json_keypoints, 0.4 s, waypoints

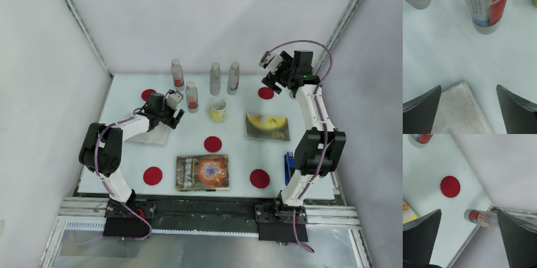R 523 -303 256, 80 29 -53, 60 -53 60, 87. L 433 172 75, 68 -33 -65, -57 -80 -18, 85. Camera -175 -24 950, 50 5 -86, 4 -100 -3
{"right": {"points": [427.1, -337.4, 320.4, 490.8, -274.8, 224.1, 554.3, -331.4, 288.5]}, "left": {"points": [350.6, 211.6, 152.4, 403.0, 129.4, 64.9, 462.4, 213.9, 84.3]}}

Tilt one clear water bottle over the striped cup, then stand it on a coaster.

{"right": {"points": [427.0, -337.3, 320.5, 490.7, -274.7, 224.1, 554.4, -331.5, 288.6]}, "left": {"points": [344.8, 188.8, 182.8, 414.7, 99.4, 117.0, 466.0, 190.8, 132.7]}}
